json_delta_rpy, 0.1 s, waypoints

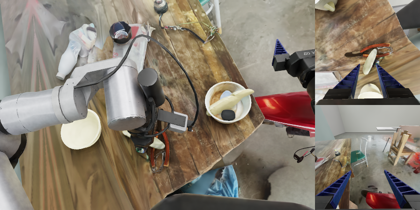R 542 -230 191, 96 12 -27, 13 -99 1, 103. L 326 153 75, 1 -1 -100, -100 9 -1, 52. Camera 144 -2 714, 38 20 -90, 8 -98 -18

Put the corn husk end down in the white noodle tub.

{"left": {"position": {"x": -4.2, "y": 10.9, "z": -2.2}, "rotation": {"roll": 0.5, "pitch": 0.7, "yaw": -4.3}}}
